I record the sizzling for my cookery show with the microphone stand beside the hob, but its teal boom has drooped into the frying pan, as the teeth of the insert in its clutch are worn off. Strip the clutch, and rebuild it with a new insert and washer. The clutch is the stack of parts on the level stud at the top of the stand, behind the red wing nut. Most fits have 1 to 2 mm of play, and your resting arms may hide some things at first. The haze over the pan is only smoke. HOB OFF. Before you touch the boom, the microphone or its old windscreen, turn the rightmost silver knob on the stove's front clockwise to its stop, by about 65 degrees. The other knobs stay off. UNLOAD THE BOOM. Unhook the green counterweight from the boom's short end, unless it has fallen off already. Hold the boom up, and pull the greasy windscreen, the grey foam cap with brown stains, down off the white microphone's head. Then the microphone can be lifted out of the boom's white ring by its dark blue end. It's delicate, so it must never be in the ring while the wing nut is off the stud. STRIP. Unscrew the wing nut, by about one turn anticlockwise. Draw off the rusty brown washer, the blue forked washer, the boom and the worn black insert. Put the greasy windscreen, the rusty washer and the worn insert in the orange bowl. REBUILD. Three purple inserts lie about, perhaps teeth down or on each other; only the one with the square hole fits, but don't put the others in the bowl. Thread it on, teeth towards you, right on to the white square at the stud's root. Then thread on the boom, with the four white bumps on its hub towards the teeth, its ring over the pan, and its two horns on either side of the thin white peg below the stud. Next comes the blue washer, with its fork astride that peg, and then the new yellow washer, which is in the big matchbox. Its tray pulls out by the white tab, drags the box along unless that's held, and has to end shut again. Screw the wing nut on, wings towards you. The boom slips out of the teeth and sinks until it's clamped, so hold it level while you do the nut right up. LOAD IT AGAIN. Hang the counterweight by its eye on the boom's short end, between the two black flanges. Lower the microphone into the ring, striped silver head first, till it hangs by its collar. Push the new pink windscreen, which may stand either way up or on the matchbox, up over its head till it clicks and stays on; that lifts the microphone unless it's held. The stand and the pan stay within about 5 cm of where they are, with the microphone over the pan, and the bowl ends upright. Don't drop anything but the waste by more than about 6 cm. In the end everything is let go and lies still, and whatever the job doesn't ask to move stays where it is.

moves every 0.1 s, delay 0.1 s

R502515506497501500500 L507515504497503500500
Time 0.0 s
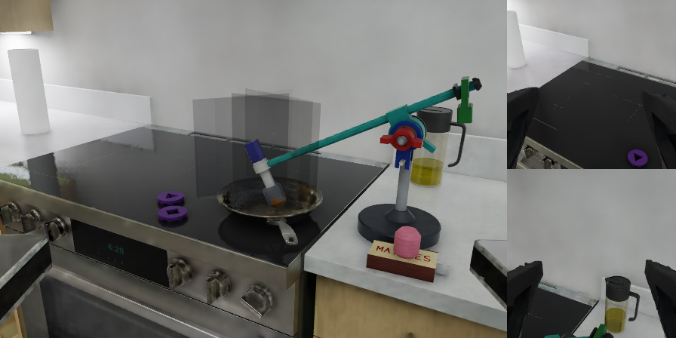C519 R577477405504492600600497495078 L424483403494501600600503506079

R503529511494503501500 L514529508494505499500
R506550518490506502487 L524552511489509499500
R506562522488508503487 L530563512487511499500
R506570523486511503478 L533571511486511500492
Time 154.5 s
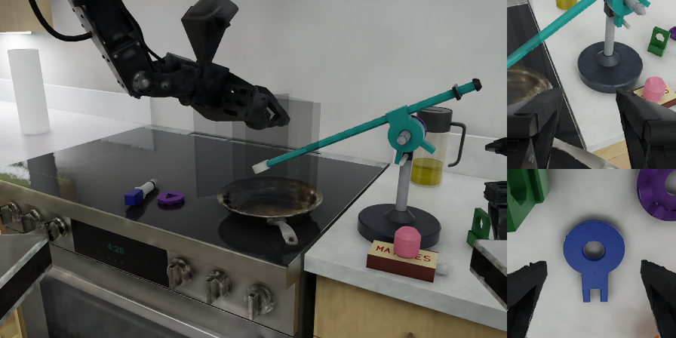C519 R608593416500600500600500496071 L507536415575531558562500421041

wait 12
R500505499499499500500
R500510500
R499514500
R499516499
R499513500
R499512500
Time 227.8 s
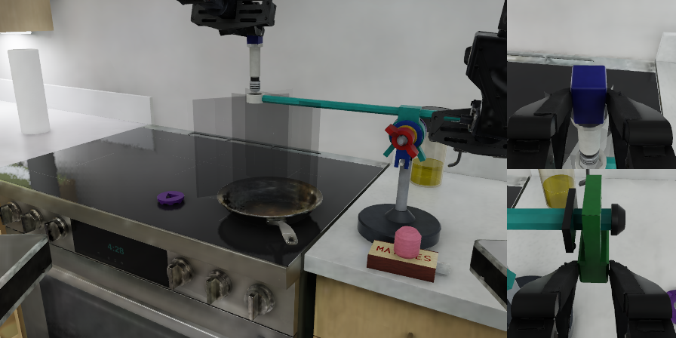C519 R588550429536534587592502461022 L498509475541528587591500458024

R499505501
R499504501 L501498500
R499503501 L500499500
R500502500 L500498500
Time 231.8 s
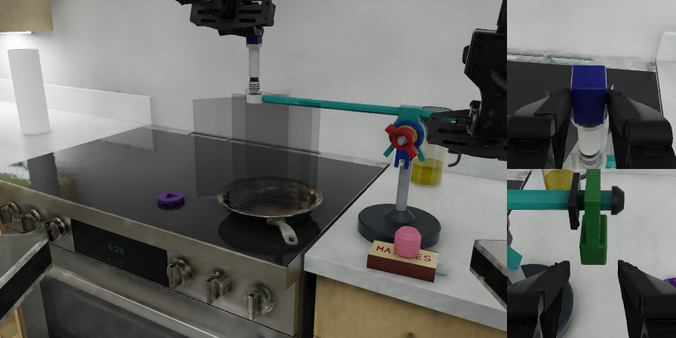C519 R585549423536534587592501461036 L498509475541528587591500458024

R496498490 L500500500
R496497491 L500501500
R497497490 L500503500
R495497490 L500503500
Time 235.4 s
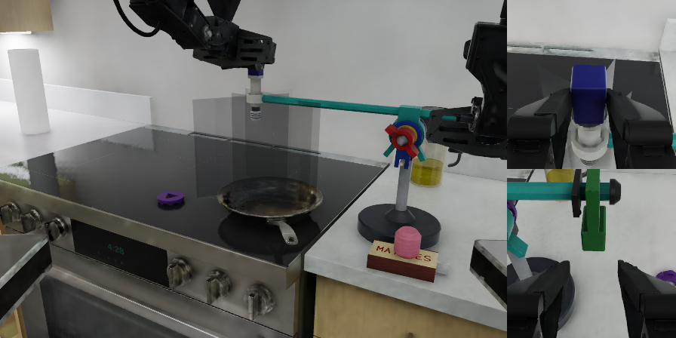C519 R583547418536534587592501461036 L499524475541525588590501457024

L498523500
L498522500
L498522500
L499521500
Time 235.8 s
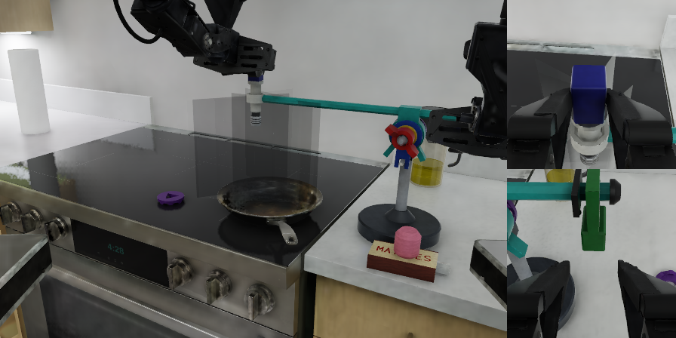C519 R583547418536534587592501461036 L499527475541525588590501457024

L498522500
L498521500
L497518500
L498516500
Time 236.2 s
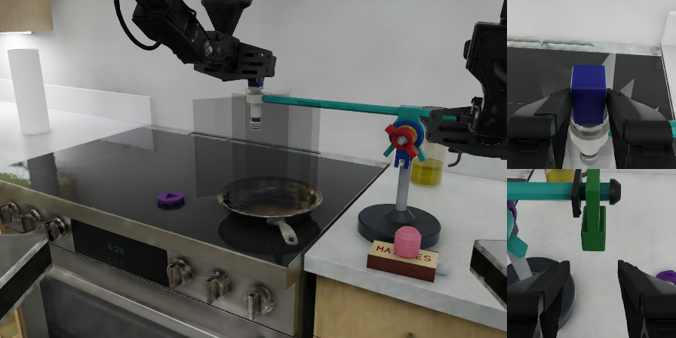C519 R583547418536534587592501461036 L499529475541525588590501457024

L498515500
L498514500
L498514500
L498513500
L498510500
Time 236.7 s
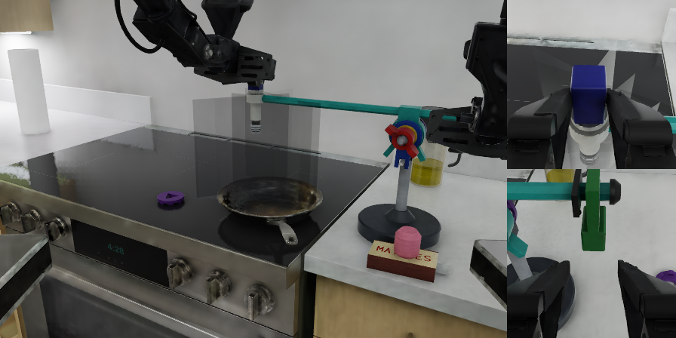C519 R583547418536534587592501461036 L499531475541526587590500457024

L498506500
L498506500
L499506500
L498504501
L500500500
L500500500500500500490
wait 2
R493509498491495483500
R487517495482491467500
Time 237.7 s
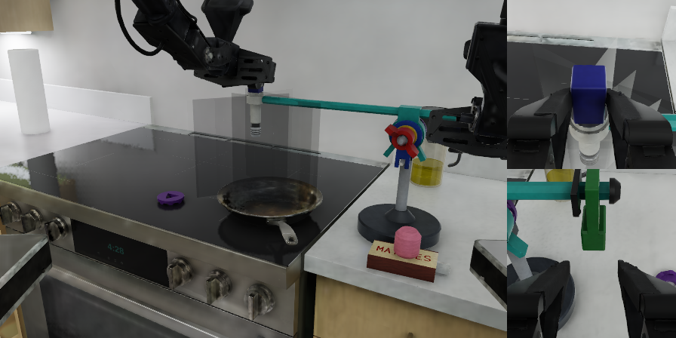C519 R584548418537535586593493463036 L499532475541526587591500458024

R479522494474488454505
R477523494471487448505
R476524493470487446510
R477525491471487446508
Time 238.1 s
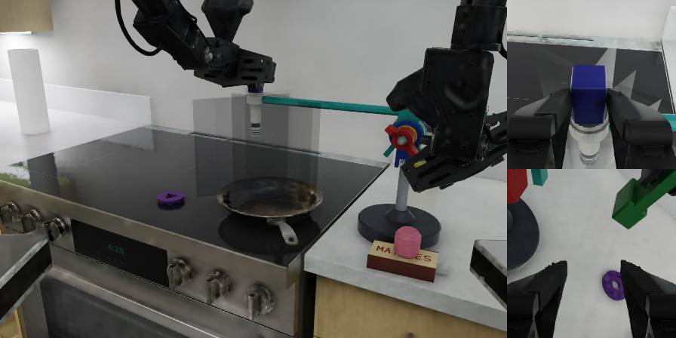C519 R576557415546537581569428494043 L498532475541526587591500458024

R477525491470487447511
R476524491470488446508
R474523491470488447510
R473523491470488447507
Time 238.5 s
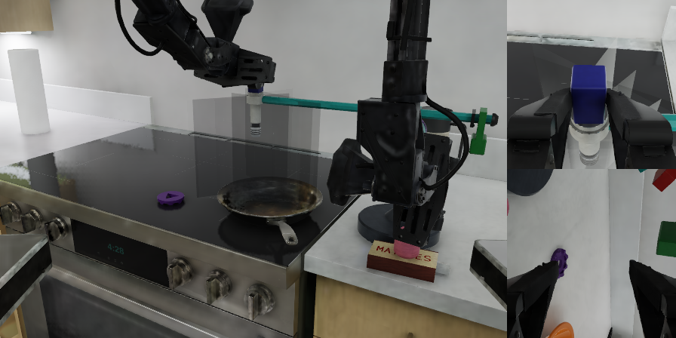C519 R567566411556530577501407536056 L499532475541526587591500458024

R473525492470488447500
R473526494469487447500
R477528497470488448500
R480530499470489450500
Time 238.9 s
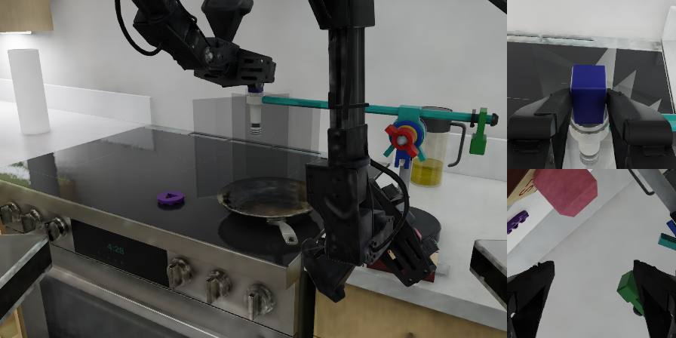C519 R558576409560519578437451560060 L499532475541526587591500458024

R487527500475492459500
R491523500480494467500
R495512501490497482500
R497504501497499493500
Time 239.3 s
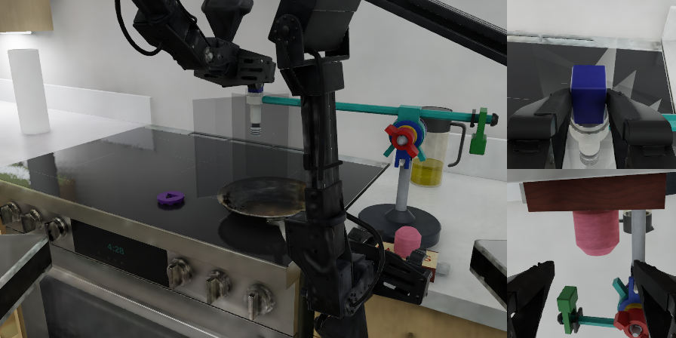C519 R555584409560512579420500560060 L498532475541526587591500458024

R498499501
hold
R498498500
R499498500
R498499501
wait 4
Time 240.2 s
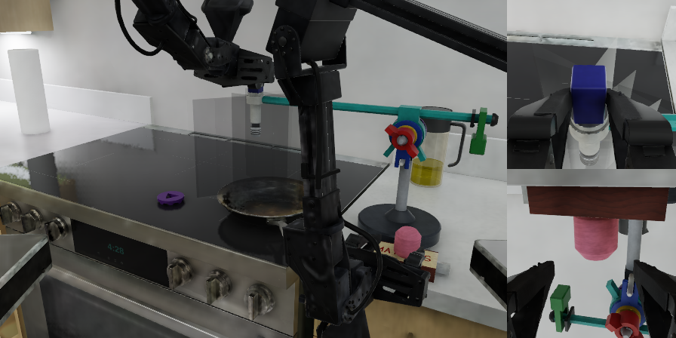C519 R554584409560511579420500561060 L498532475541526587591500458024

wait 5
R498499501
hold
hold
hold
hold
R507504507
R512508516
R517508519
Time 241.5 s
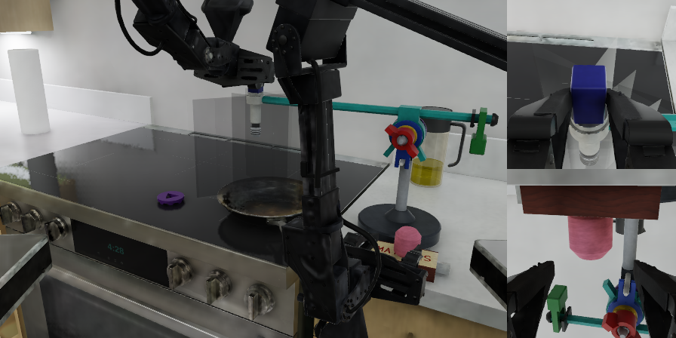C519 R554585411558511580419499559060 L498532475541526587591500458024

R521509517
R519507514
R517507512
R513505507
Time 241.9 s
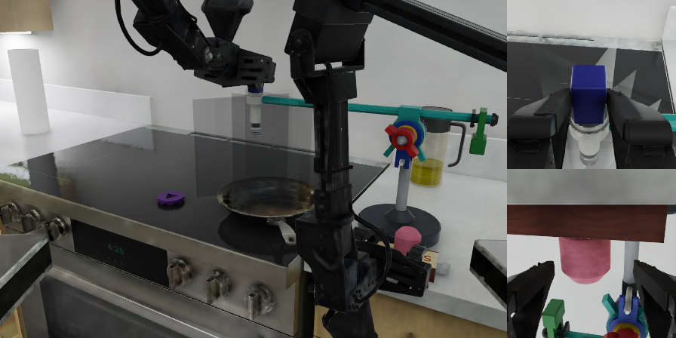C519 R558586417559511580420499560060 L499532475541526587591500458024

R510505502
R507505499
R506505498
R505505498
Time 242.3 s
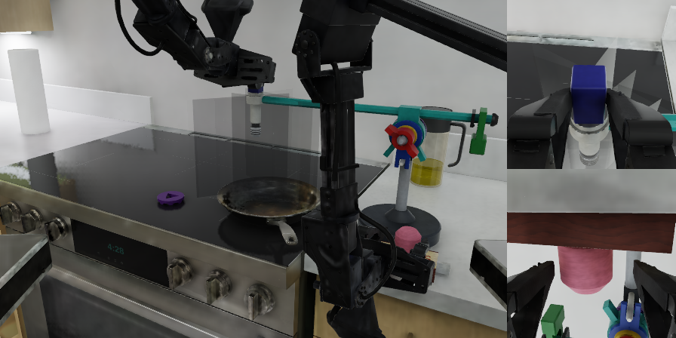C519 R560586419559511580420499560060 L499532475541526587591500458024

R505504498
R505503498499501499467
R504502499499501500467
R503501500499501500479
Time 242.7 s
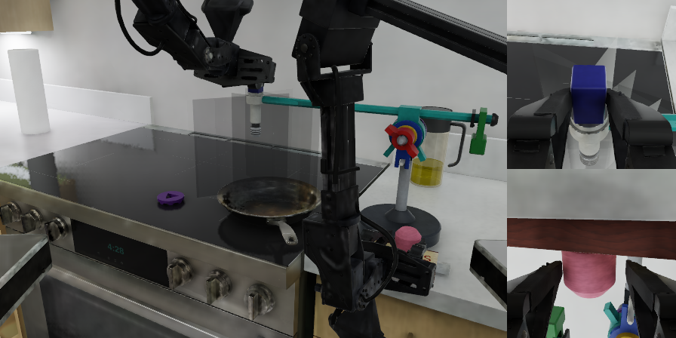C519 R560587418560511579420500560039 L498532475541526587591500458024

R502501500499501500488
R501501499499501500488
R501501500500500500488
hold
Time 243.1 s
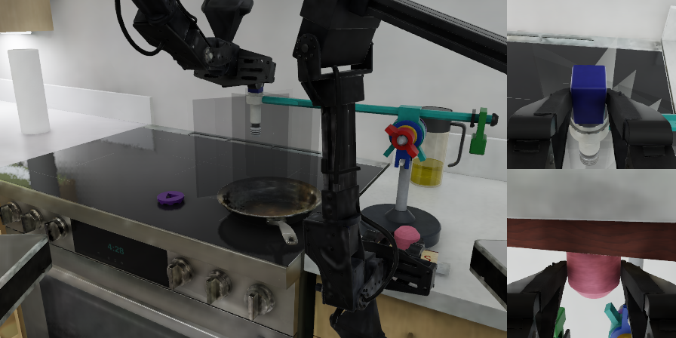C519 R561587418560511579420500560039 L498532475541526587591500458024

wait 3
R499489499
R499477498
R492471502502499515490
R484469508506497529490
R474475514508496547490
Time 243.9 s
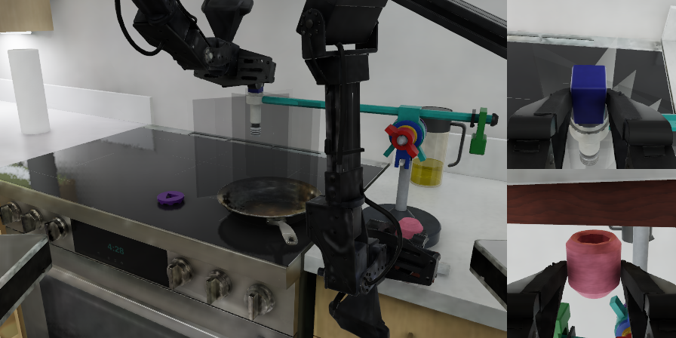C519 R559581419557520580421487560039 L498532475541526587591500458024

R467481519509495557490
R462484526509495562490
R458486532509495562490
R454485537508496562490 L499498501
